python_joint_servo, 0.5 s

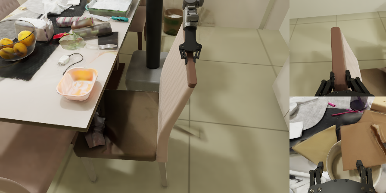R joints -9 20 -2 -125 30 62 -11, 461 -217 143, 79 13 -60, 15 -99 -1, 72. L joints 60 32 -96 -57 -54 41 1, -254 906 185, -8 80 -59, 100 6 -6, 24. Camera -183 1629 710, 11 -69 -72, -99 -15 -1
right.servo_j([-0.150, 0.342, -0.028, -2.180, 0.518, 1.075, -0.191])
right.gripper.move(0.072)
left.servo_j([1.046, 0.567, -1.679, -1.003, -0.944, 0.716, 0.010])
left.gripper.move(0.024)

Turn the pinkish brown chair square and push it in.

left.servo_j([1.038, 0.584, -1.661, -1.019, -0.954, 0.726, -0.020])
left.gripper.move(0.001)
